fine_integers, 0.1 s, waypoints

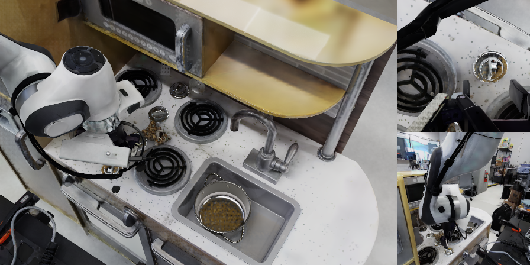R 557 130 54, 2 3 -100, -45 90 1, 50. Camera 212 -341 990, 45 31 -84, 56 -83 0
55732,13041,5379,-7124,30326,330,5016

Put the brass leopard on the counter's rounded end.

56419,12434,8162,-9167,29404,376,5203
